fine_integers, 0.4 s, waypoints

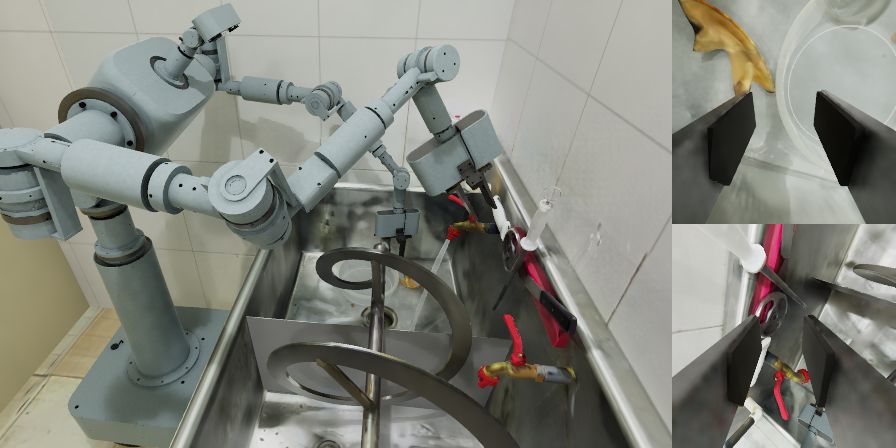R 740 -172 603, 53 3 -85, -80 -29 -52, 32. L 620 271 112, 0 -19 -98, -94 -33 6, 45. Camera 520 -863 1018, -8 82 -56, 100 10 0
74038,-17173,60278,-21918,16092,-6087,3203,62019,27099,11153,24443,-17166,1647,4542

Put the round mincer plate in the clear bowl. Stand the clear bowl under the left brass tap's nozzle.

80615,-13599,56418,-18978,18932,-5655,3050,61721,27028,11104,24468,-17145,1738,4477
